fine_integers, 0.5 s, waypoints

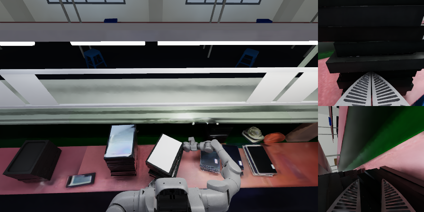R 500 -104 144, 23 85 -48, -23 -43 -87, 49. L 222 53 120, 81 -42 -41, -47 -88 -1, 0. Camera -83 55 1399, 66 -2 -75, -2 -100 1
49993,-10447,14433,-20346,3903,-919,4903,22200,5278,11964,23728,-5953,15312,0

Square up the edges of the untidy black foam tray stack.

51327,-11174,9692,-21781,4100,-619,4962,20647,6197,8200,24391,-6115,14441,0
